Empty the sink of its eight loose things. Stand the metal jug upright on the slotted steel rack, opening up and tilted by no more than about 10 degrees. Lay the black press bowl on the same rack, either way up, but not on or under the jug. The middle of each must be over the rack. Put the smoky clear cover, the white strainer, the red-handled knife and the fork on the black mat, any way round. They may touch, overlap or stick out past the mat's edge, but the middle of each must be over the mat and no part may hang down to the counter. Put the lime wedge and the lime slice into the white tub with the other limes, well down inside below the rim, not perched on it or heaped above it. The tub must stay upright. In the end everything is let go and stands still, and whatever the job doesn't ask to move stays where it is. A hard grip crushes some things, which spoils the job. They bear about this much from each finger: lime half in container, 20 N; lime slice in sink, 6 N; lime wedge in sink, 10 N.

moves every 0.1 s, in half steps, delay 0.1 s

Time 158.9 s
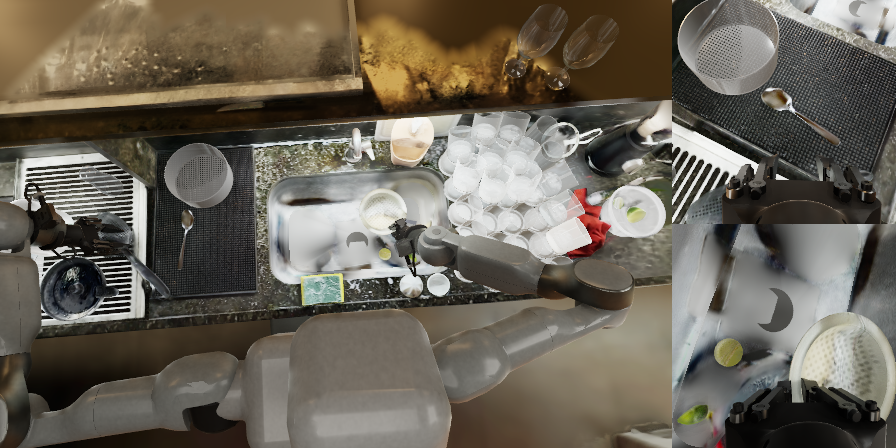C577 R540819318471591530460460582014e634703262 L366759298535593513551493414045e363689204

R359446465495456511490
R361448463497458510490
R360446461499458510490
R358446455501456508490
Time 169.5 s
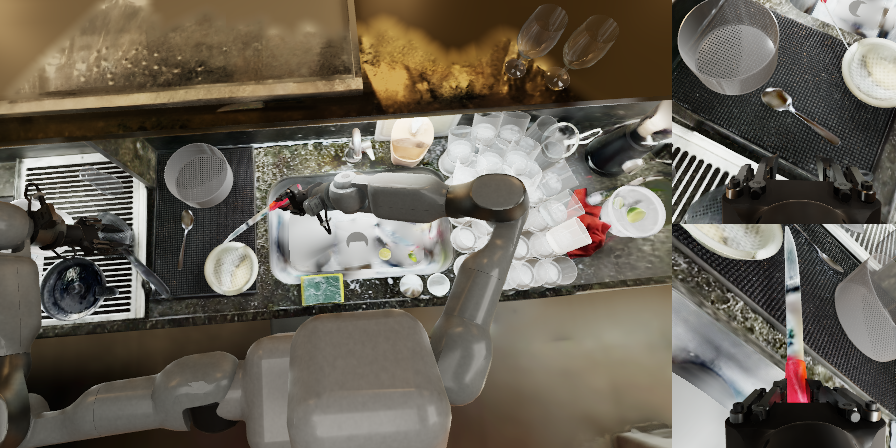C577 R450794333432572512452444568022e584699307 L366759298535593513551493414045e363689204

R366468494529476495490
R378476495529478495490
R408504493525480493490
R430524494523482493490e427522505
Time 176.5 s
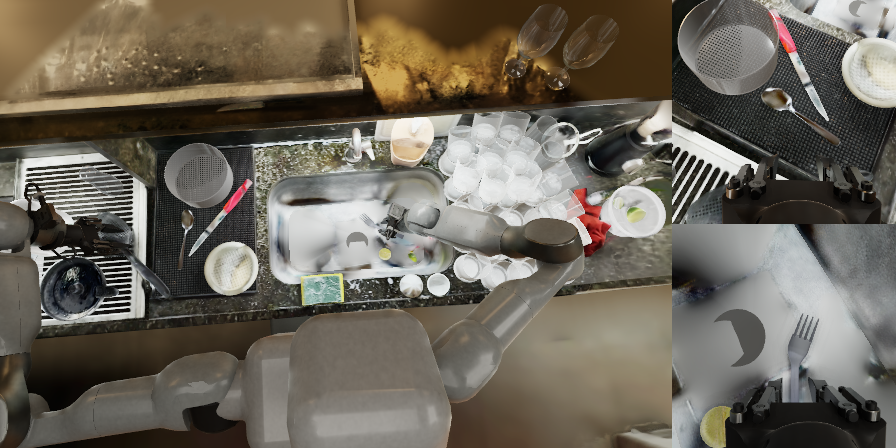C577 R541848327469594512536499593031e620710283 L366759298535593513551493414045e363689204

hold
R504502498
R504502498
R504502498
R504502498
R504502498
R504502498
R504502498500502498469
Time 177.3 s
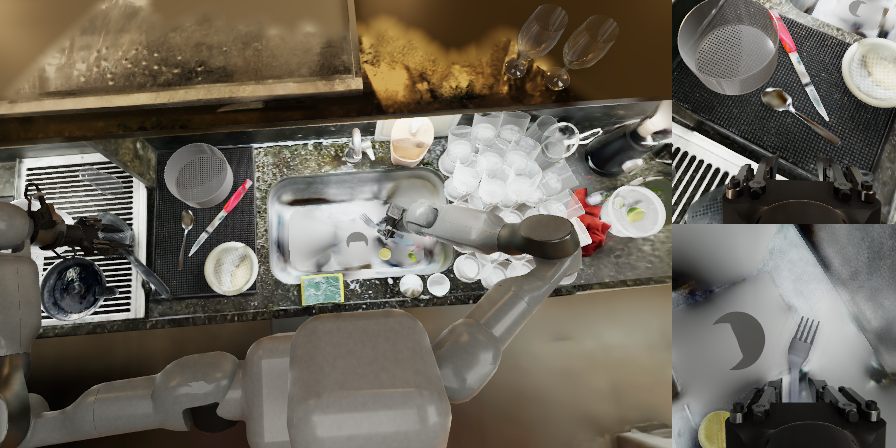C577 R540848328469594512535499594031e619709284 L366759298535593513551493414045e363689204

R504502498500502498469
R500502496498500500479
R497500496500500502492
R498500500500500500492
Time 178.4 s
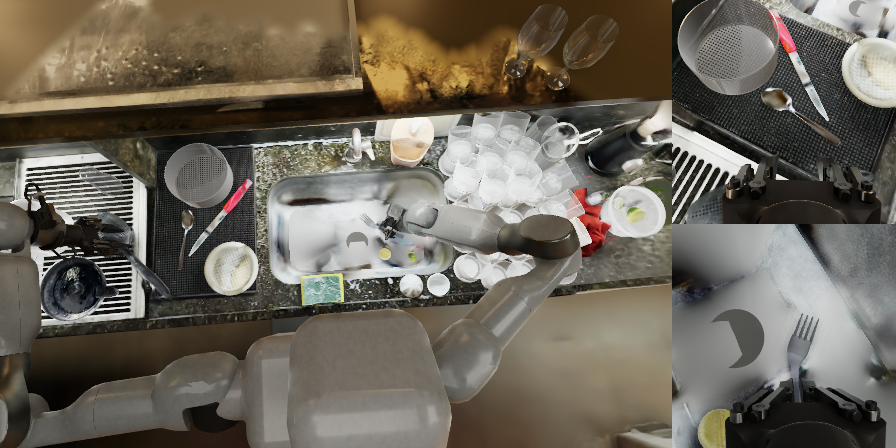C577 R541847326471595511535500594009e619708284 L366759298535593513551493414045e363689204

R472414513505490505492
R445398520509480507492
R409402519516466514492
R385412514520456519492e479460528
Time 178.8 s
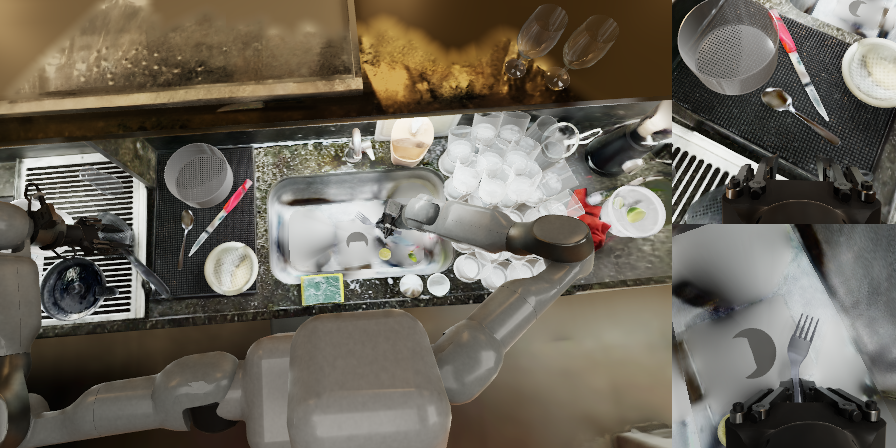C577 R532831328465593512522496597009e620702284 L366759298535593513551493414045e363689204

R373428503520454519492e463468540
R369434500520454517492
R366440496520454515492
R364440496520454515492
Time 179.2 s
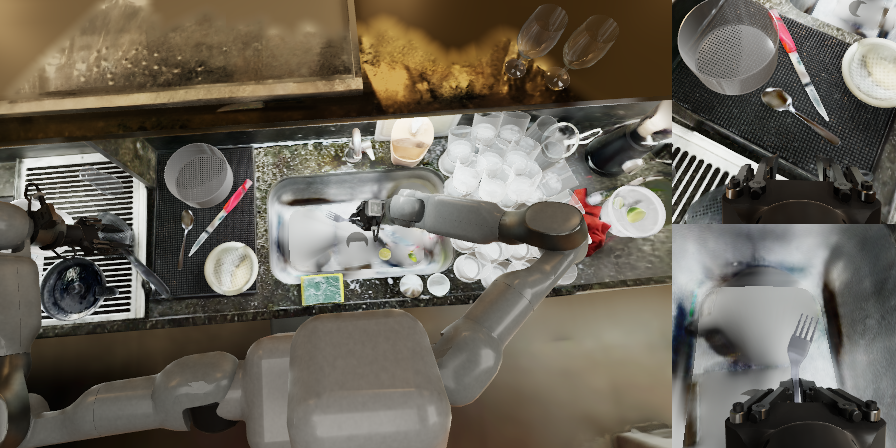C577 R507819327451586510492484598009e613697291 L366759298535593513551493414045e363689204

R362438495520456515492
R363440498520458515492
R363438498523460513492
R364438496525462511492e428498542
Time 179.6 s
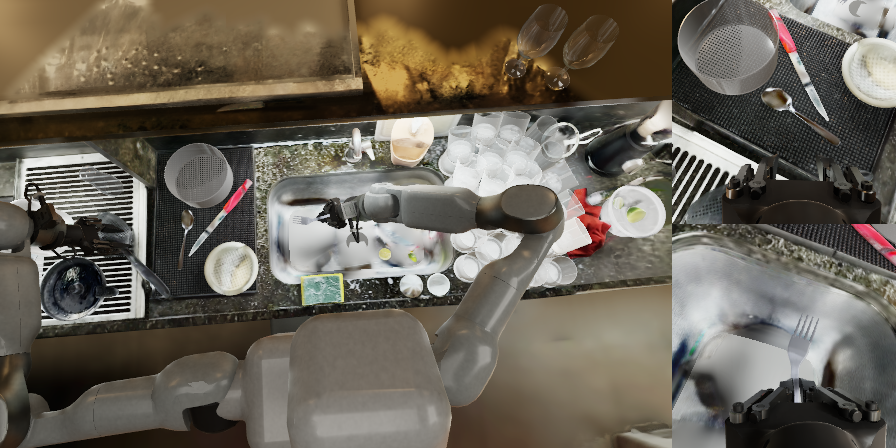C577 R481808325441581505466469589009e601695300 L366759298535593513551493414045e363689204

R362436493525462511492e425496539
R362438491525464511492
R364440490527464507492
R362438491531464508492
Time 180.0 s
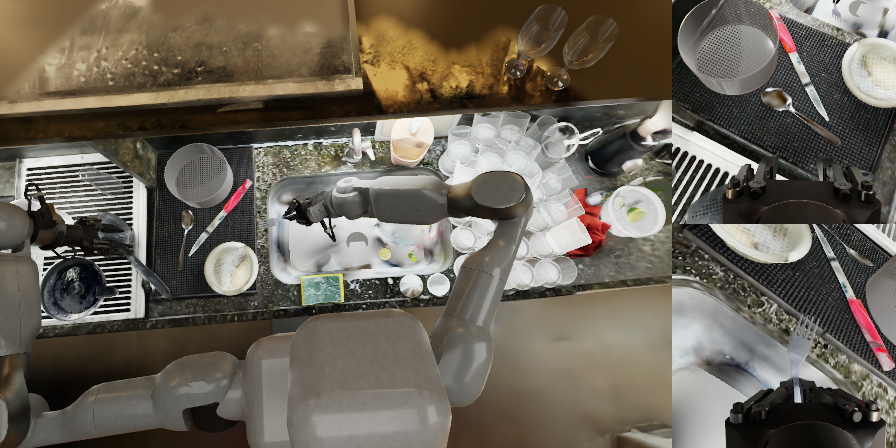C577 R456797324435576504448453571009e585694307 L366759298535593513551493414045e363689204

R370448490529466508492
R382460490527468507492
R410490493526472505492
R432514496524474505492e444526509
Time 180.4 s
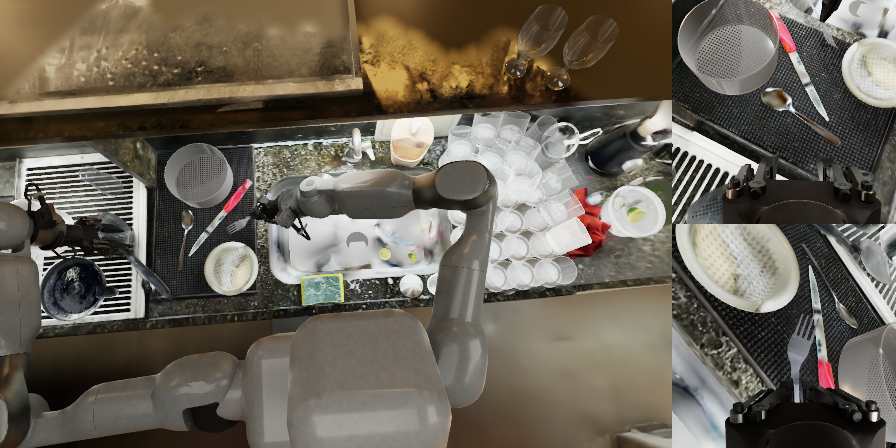C577 R434791323431573504437438547009e570693311 L366759298535593513551493414045e363689204

R466532496512484501492e471540505
R485534494502494500492
R494516499
R496502500
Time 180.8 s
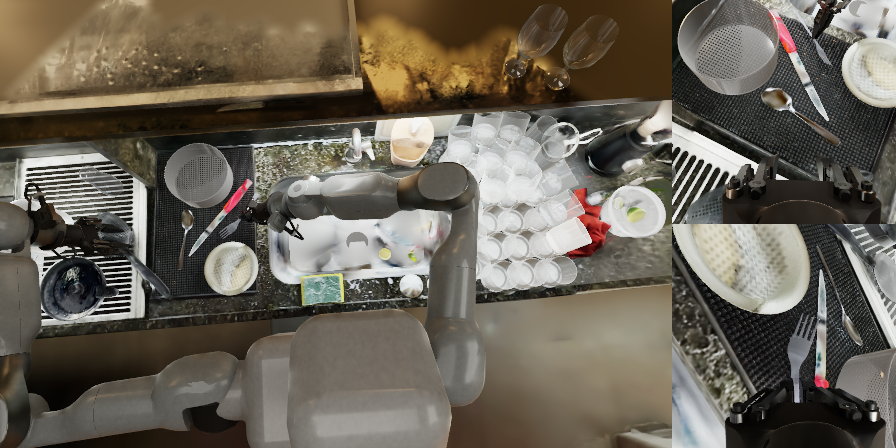C577 R430796322431572503434436540009e564697312 L366759298535593513551493414045e363689204

R498496502
R498496502
R498496502
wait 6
R500500500500500500524
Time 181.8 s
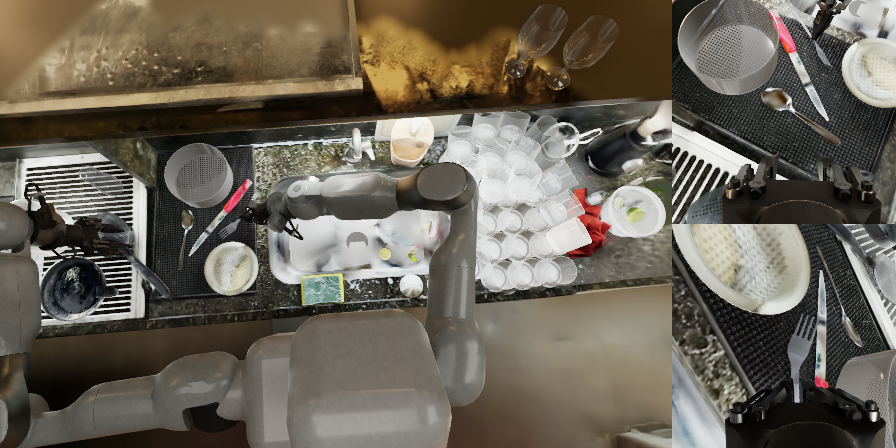C577 R430796322431572503434436539009e564697312 L366759298535593513551493414045e363689204

R500500500500500500524
R502498500500500500520
R502496500500500500505
R510474497e527502497
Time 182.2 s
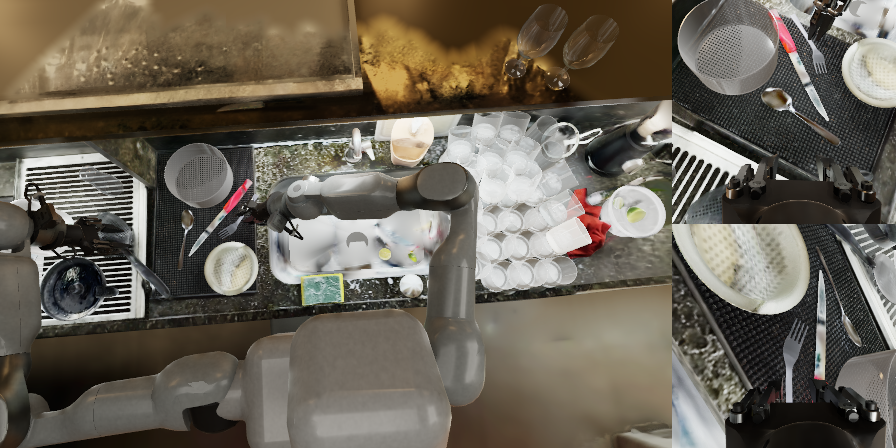C577 R430796322431572503434435539032e565696312 L366759298535593513551493414045e363689204

R521452494e541492495
R543424497504494498500
R563412499511488493500
R597450500522476487500
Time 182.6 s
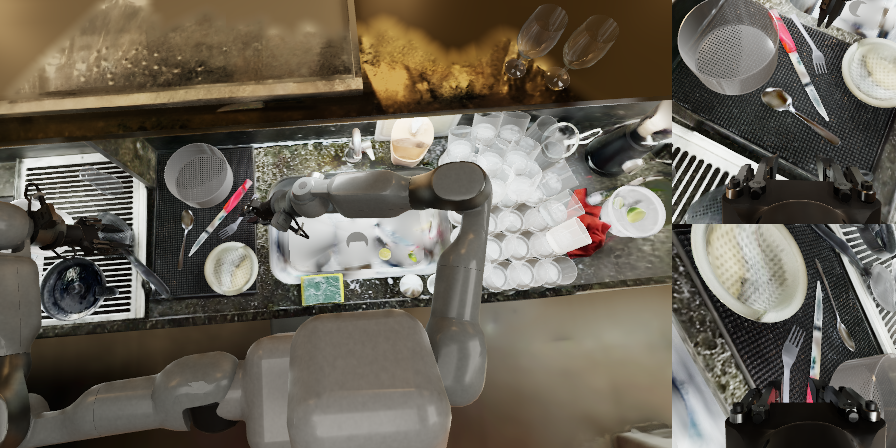C577 R438785320433574501430437534032e573691310 L366759298535593513551493414045e363689204

R624500493528466481500
R642544489527470475500
R640550489525474477500
R637552482521474478500e566484472
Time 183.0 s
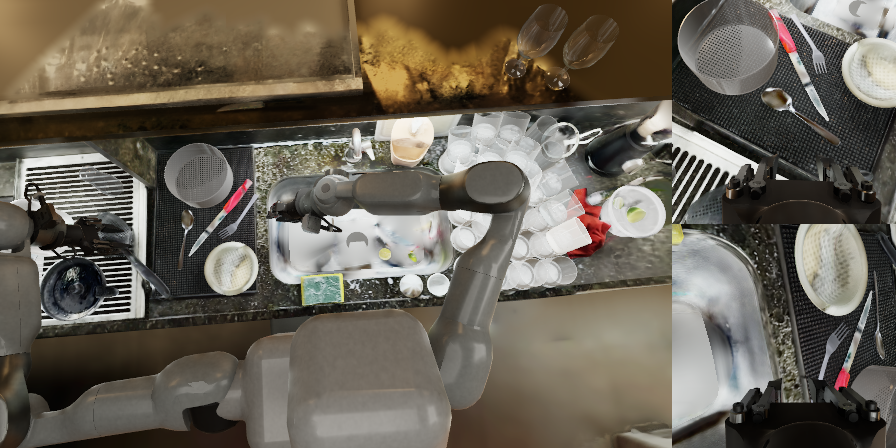C577 R462789318444583503417444503032e585681306 L366759298535593513551493414045e363689204

R637554484517476478500e566490470
R635554482513480475500
R635554482509480475500
R635550480505480476500
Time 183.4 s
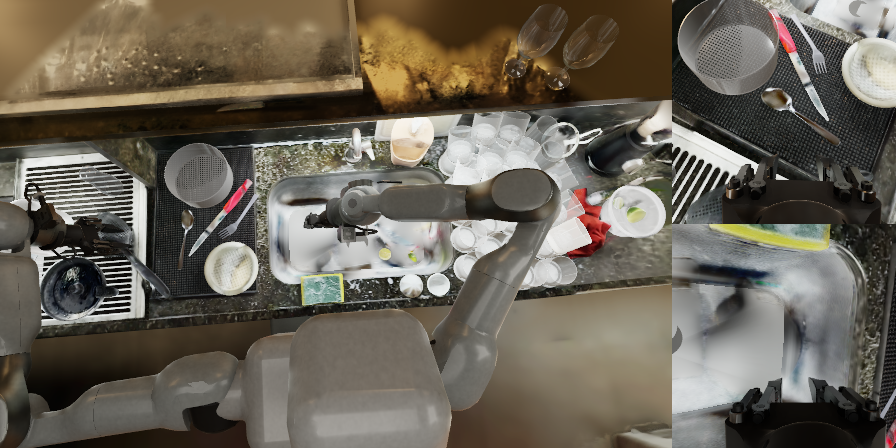C577 R486798315456590504411457484032e595678301 L366759298535593513551493414045e363689204

R637550484503484476500
R637548482499484476500
R635546480497484475500
R637542482497484475500e548508468
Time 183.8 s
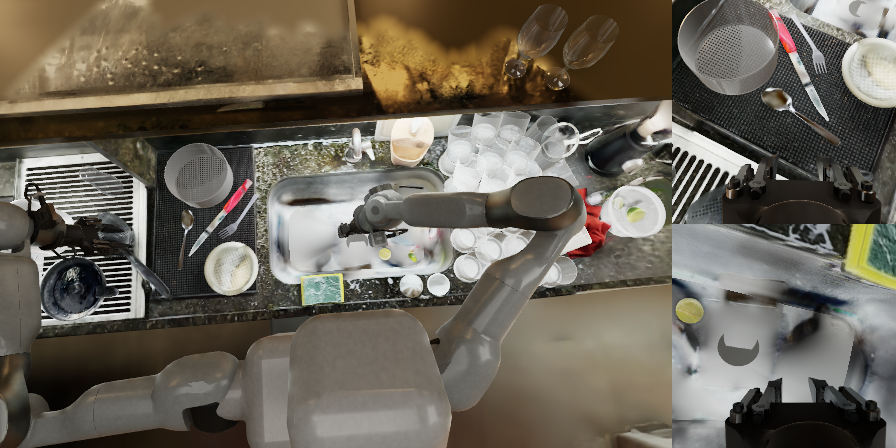C577 R513809311472596500408473470032e603676296 L366759298535593513551493414045e363689204

R637540480495484477500e548510468
R634542478494484481500
R636542478494484481500
R634542478492484479500
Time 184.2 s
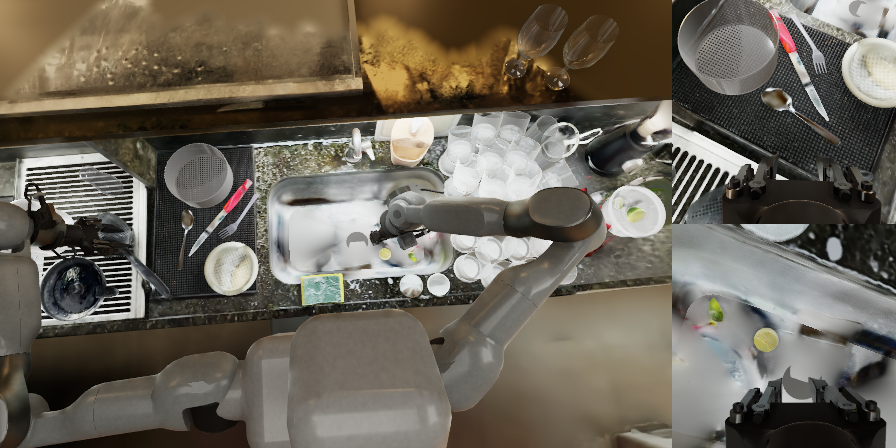C577 R543818307490599493411488456032e611676290 L366759298535593513551493414045e363689204

R631544480492484479500e507490489
R611546483494484483500e487488507
R595548483494482483500
R558546487495486487500
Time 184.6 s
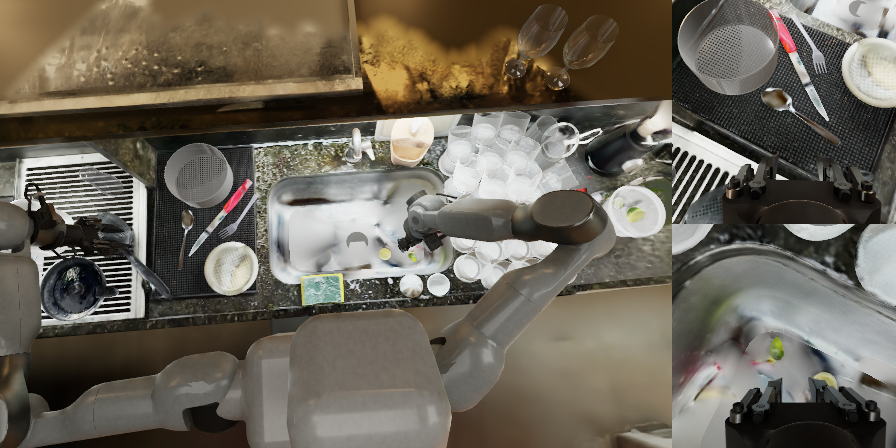C577 R566827304504599489417497445032e611676290 L366759298535593513551493414045e363689204

R528548487497492494500e455508539
R509530491e460500531
R511512495
hold
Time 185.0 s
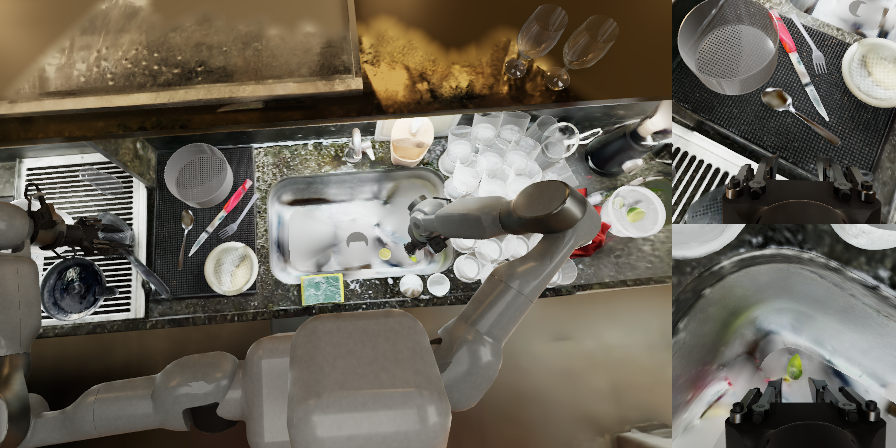C577 R569832302507599487419498442032e606677294 L366759298535593513551493414045e363689204

hold
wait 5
R501524494496506500500
R503548488494510501500
R504558484494510501500
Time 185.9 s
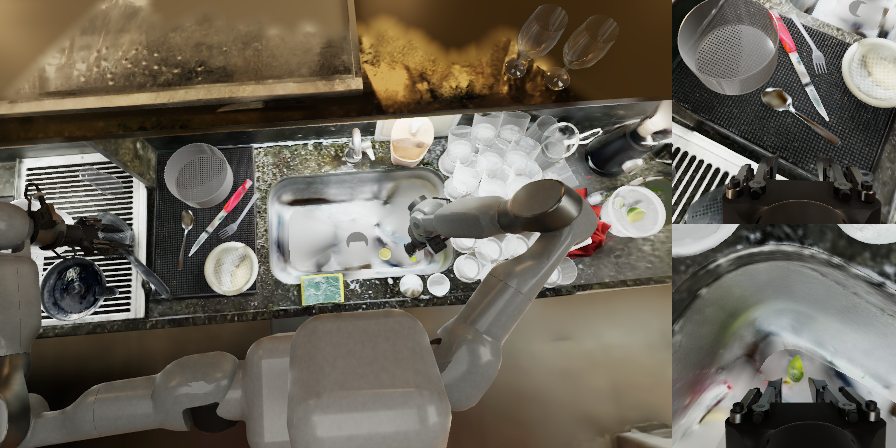C577 R570837301506599485417497445032e604679296 L366759298535593513551493414045e363689204

R504556482494510501500e469534526
R499542488496506502500e465520526
R507528493
R502512496
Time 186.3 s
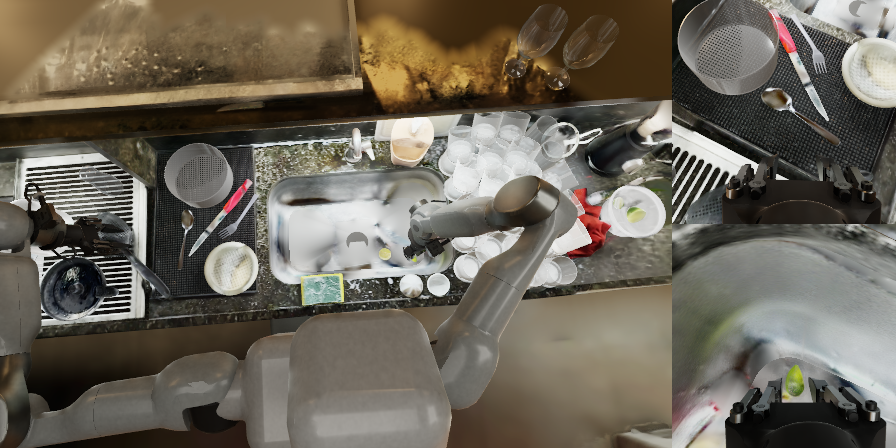C577 R570846299504598483414495449032e601685299 L366759298535593513551493414045e363689204

R500504498
hold
hold
R498500500500500500495
R498500500500500500495
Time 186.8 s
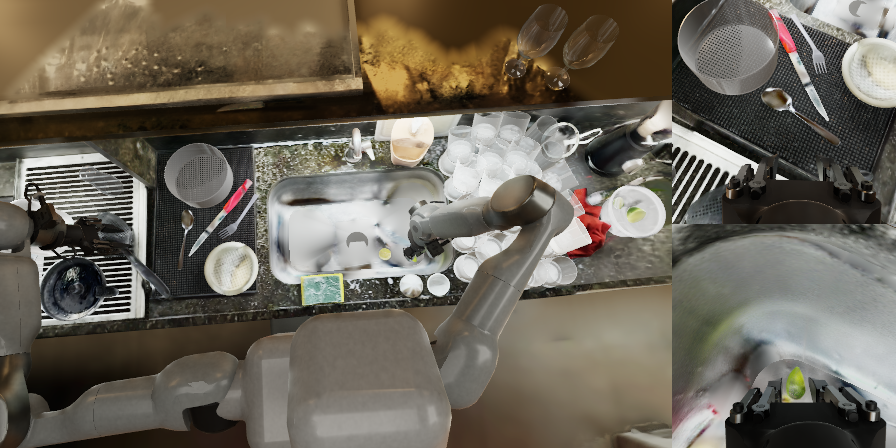C577 R570846299505598482414495449031e600686300 L366759298535593513551493414045e363689204

R498500500500500500495
R500500500500500500495
R500500500500500500495
R500500500500500500495
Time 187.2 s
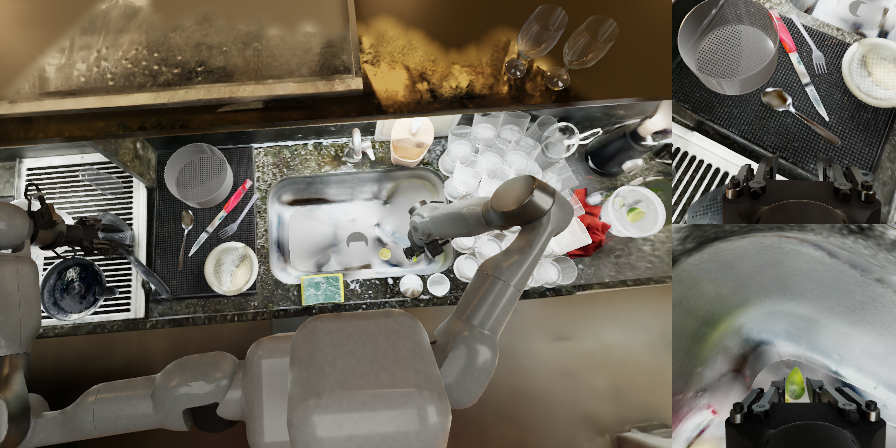C577 R570846299505598482414495449024e600686300 L366759298535593513551493414045e363689204

R500500500500500500495
R500500500500500500495
R500500500500500500495
hold
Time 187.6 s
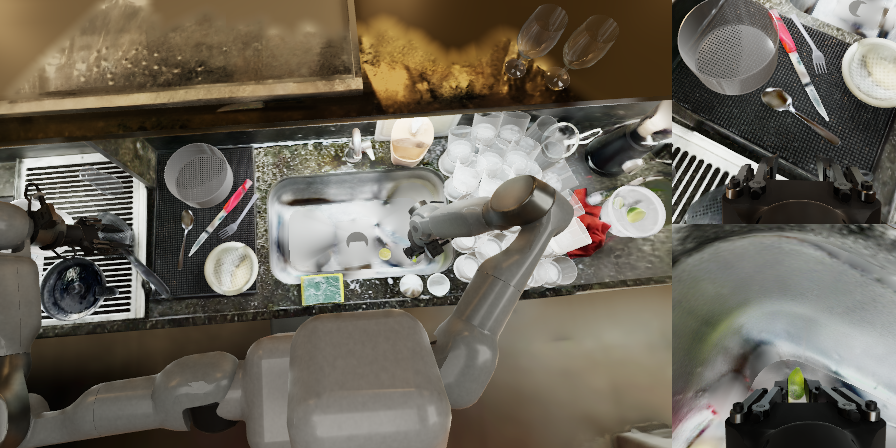C577 R570846299505598482414495449018e600685300 L366759298535593513551493414045e363689204

hold
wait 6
R500478500
R500458500
R505432511500492502500
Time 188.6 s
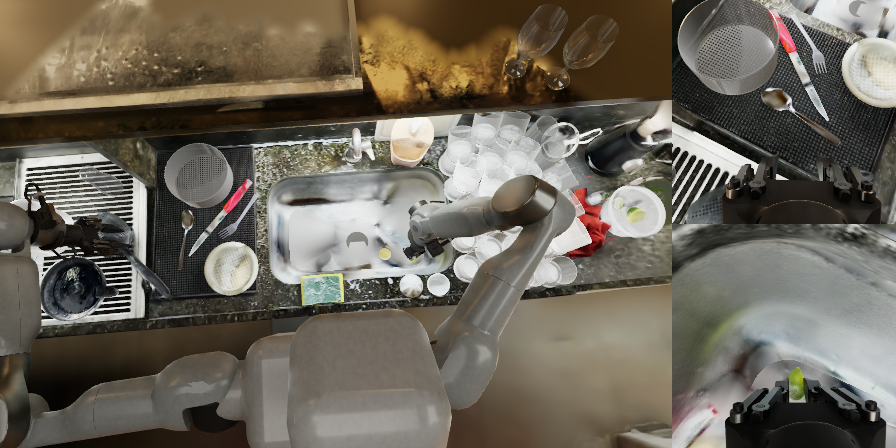C577 R570843299505598482414495448018e600681299 L366759298535593513551493414045e363689204

R510418519500484504500e496418481
R511410527501472506500e484406480
R515408526501460506500
R512422520501464506500
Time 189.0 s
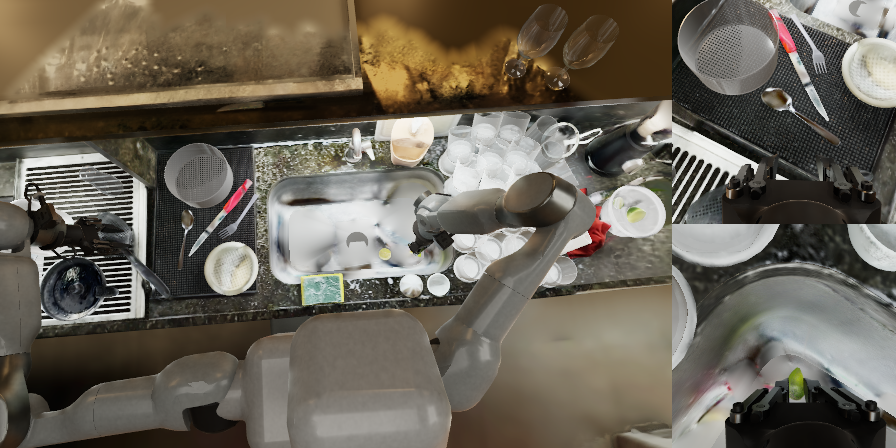C577 R572826302504598482427490432018e599668295 L366759298535593513551493414045e363689204

R510438515502472504500e467428486
R507466505502486502500e464452498
R510484503500494498500
R504496497
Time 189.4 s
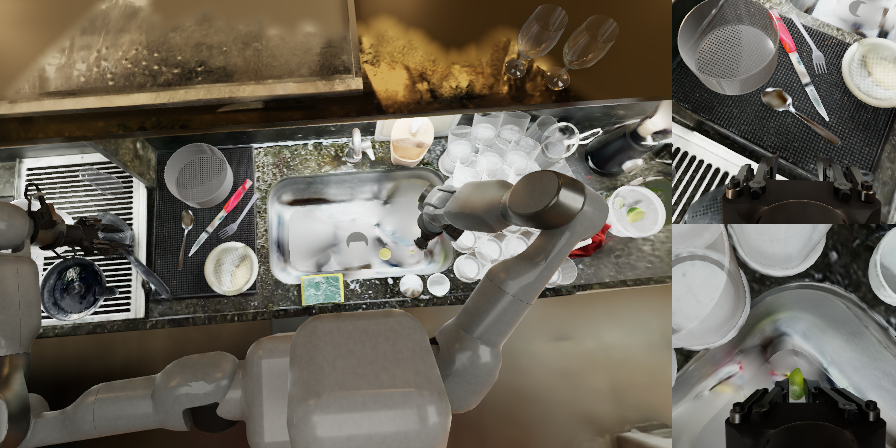C577 R573819304503599483436489424018e597659293 L366759298535593513551493414045e363689204

hold
hold
hold
hold
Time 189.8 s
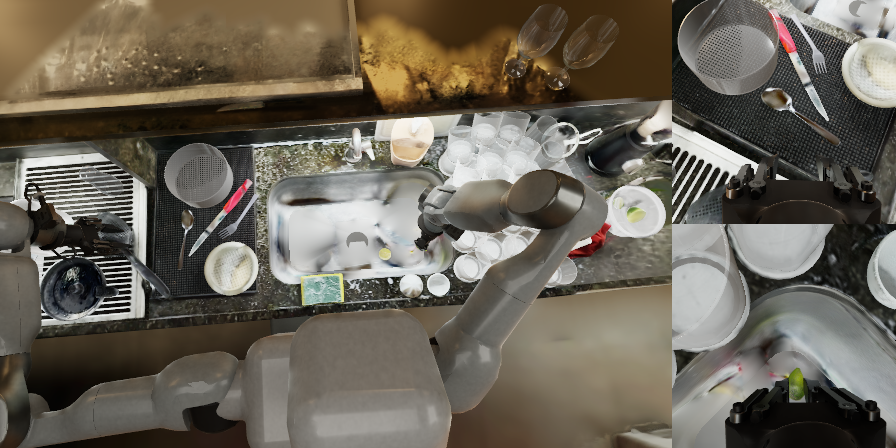C577 R573819303504598483436489424018e596657292 L366759298535593513551493414045e363689204

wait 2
R501474512498488502500
R499448526496478503500
R506420537495462505500e462434479
R514404534495448507500e459424469
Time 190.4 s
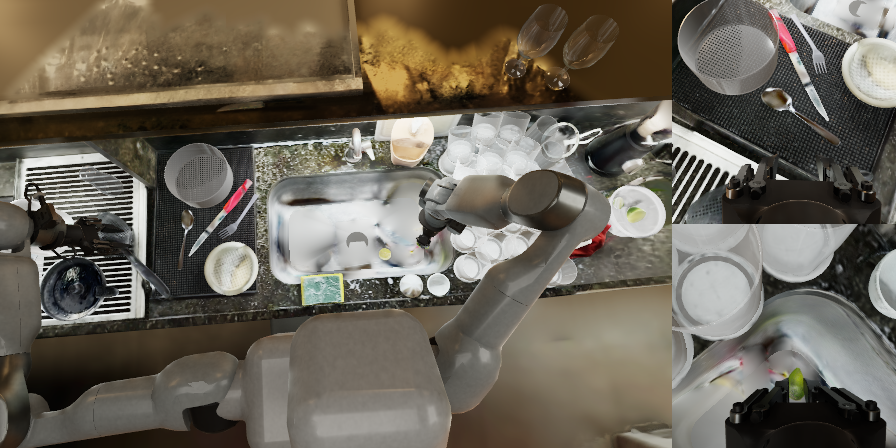C577 R573810305503598479449483415018e593651290 L366759298535593513551493414045e363689204

R524384531495440509500
R527372527493438511500
R537364529495440509500
R541362529497440510500e524442420
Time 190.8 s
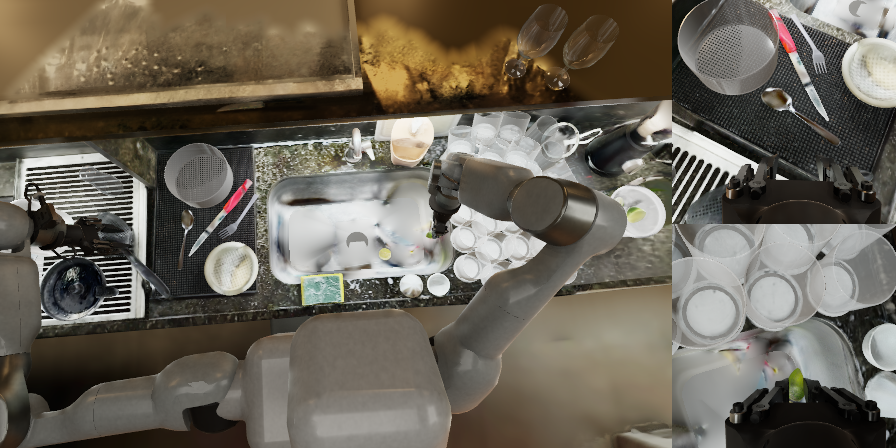C577 R578786309506596474493474404018e590637280 L366759298535593513551493414045e363689204

R551364528497446510500e545458415
R549370528498450514500
R563378530501458510500
R577384529501464506500
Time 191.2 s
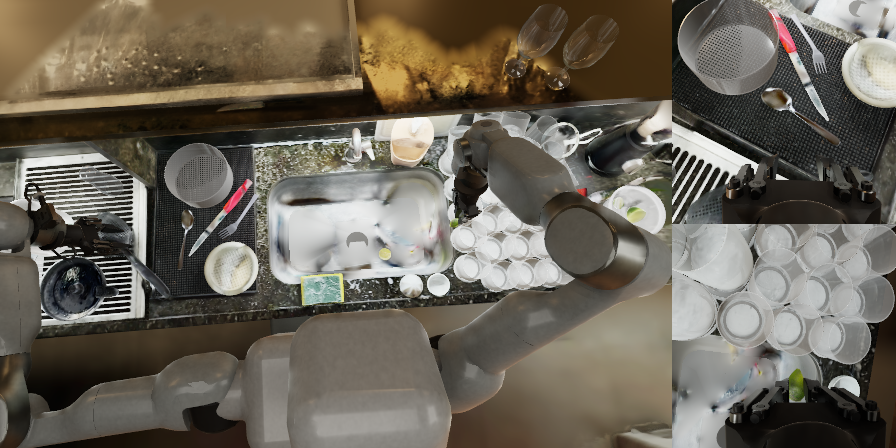C577 R590760313510596473532471410018e595630265 L366759298535593513551493414045e363689204

R591396531502474502500e547500445
R599404534504482500500e548508453
R605422533506490501500
R617432532506496497500
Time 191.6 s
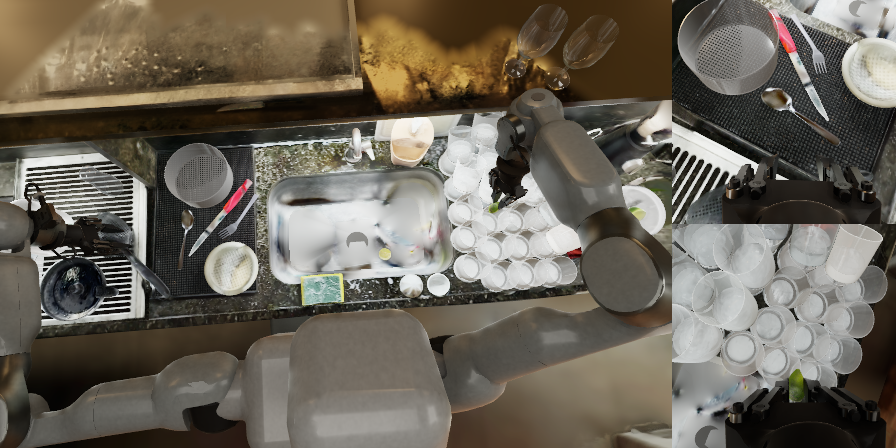C577 R610740318514596476546472416018e603629256 L366759298535593513551493414045e363689204

R628450527507502495500
R632462526509506495500
R637482520509510495500e553542492
R639496519511514493500e559552497
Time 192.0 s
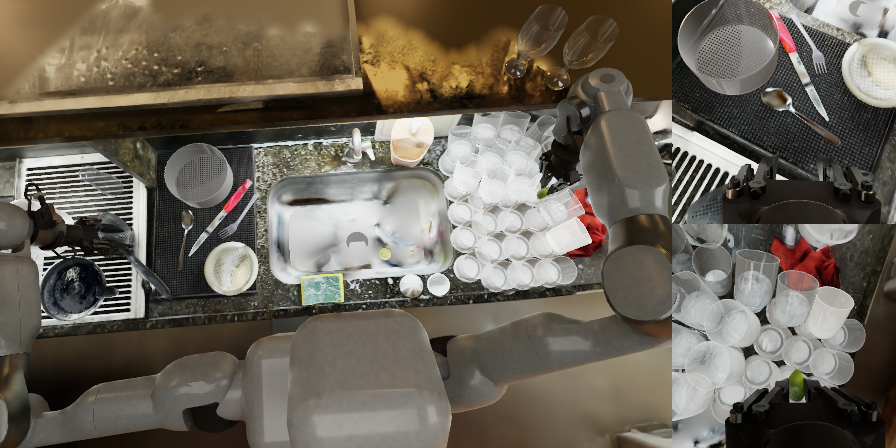C577 R637731323520596480542473413018e609633254 L366759298535593513551493414045e363689204

R633520516513518495500
R633534514513518495500
R634552504511520495500
R631564500511522495500e551568508
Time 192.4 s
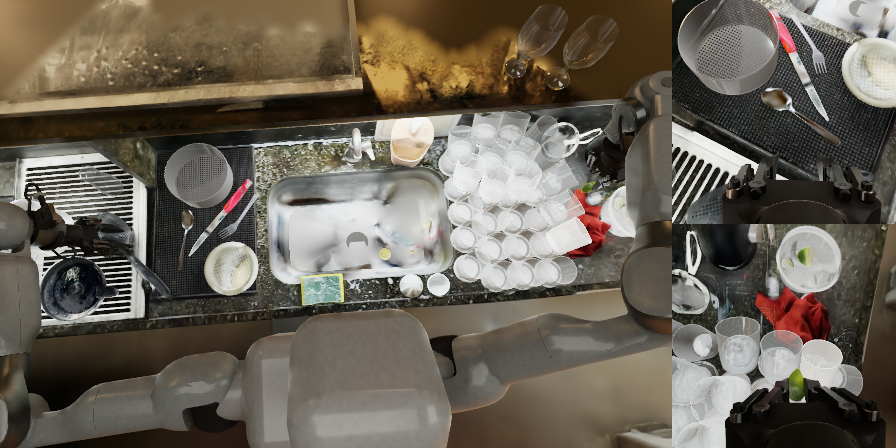C577 R664735327522597487530480407018e619643254 L366759298535593513551493414045e363689204

R626576495510524497500e551574508
R617586498514524498500
R616590494515524496500
R612594491513524495500
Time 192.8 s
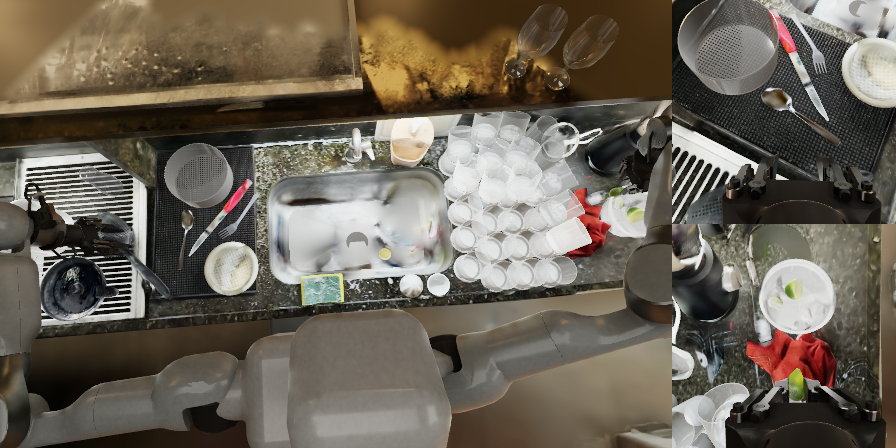C577 R686747327524597492516488402018e626654256 L366759298535593513551493414045e363689204

R604594488511524495500
R596592487511524493500
R578584487509522493500
R562576487507520495500
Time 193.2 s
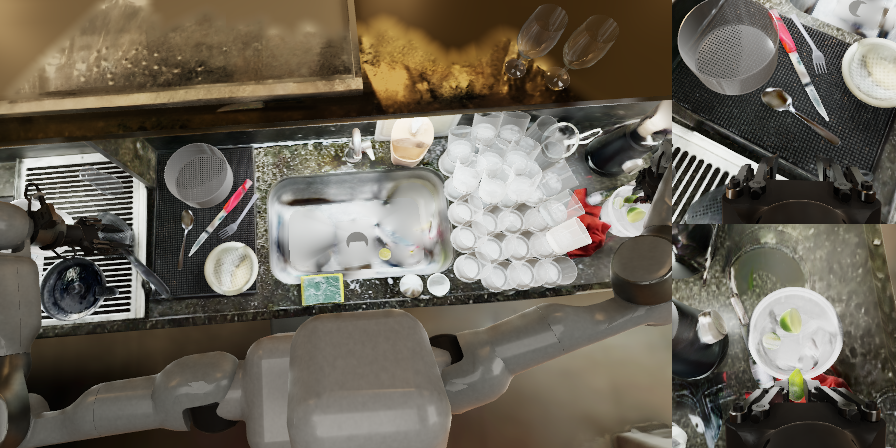C577 R708765327528596497498497400018e630668262 L366759298535593513551493414045e363689204

R537562490504514497500
R523554491502510498500
R509532495
R504514497
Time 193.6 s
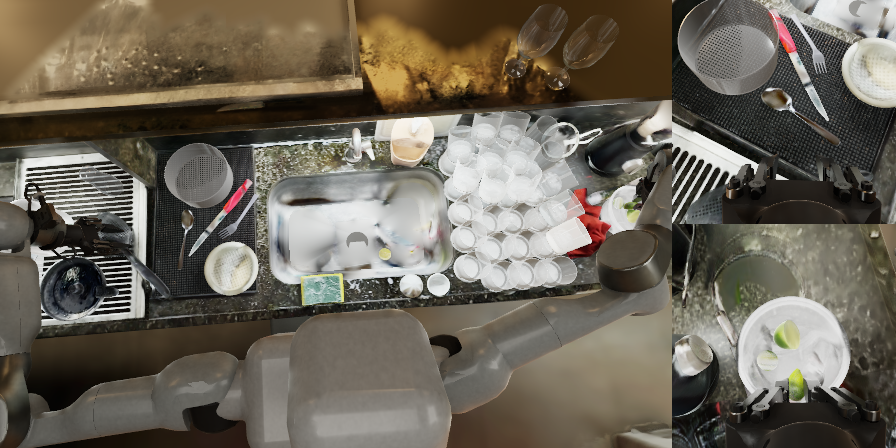C577 R713774326530595497491500400018e630674265 L366759298535593513551493414045e363689204

R500504500
R498504502
R498504502
R498504502
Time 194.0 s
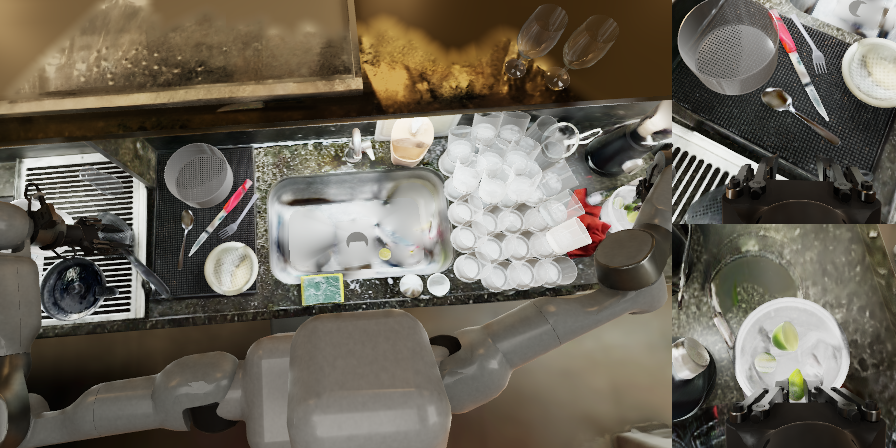C577 R714775325530595497490500400018e630676266 L366759298535593513551493414045e363689204

hold
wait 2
R504530500
R510560503
R513580495
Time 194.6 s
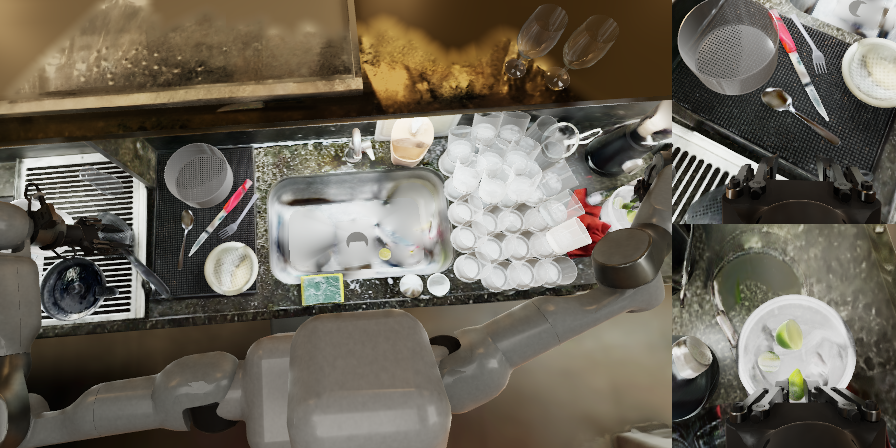C577 R714780327529596499491502400018e630679268 L366759298535593513551493414045e363689204

R517582492
R517570494
R517560494
R513542495
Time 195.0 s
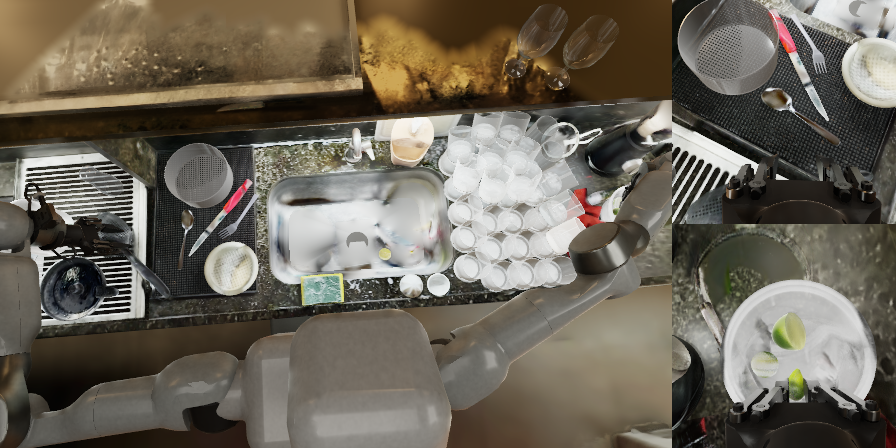C577 R717794327529596498490501400018e628690273 L366759298535593513551493414045e363689204

R509530495
R504514500
R502504500
hold
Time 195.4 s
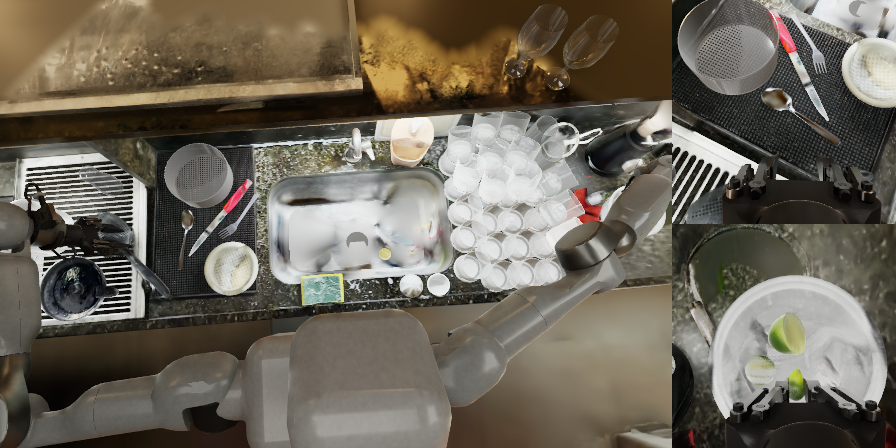C577 R718798326529596497490500400018e628696275 L366759298535593513551493414045e363689204

hold
hold
R498500502500498500527
R498498502500498500527
